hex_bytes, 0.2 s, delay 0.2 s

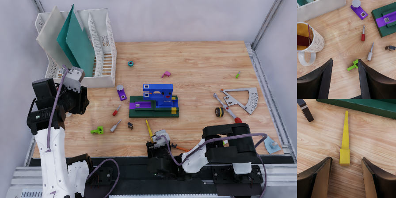R 17 902 344, -33 27 90, 94 0 34, 47. L -256 682 426, 25 57 78, 94 4 -33, 37. Camera 920, -1 85 53, 100 1 0

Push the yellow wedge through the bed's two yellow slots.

8037FD80680280680AFFF800800800800800800921
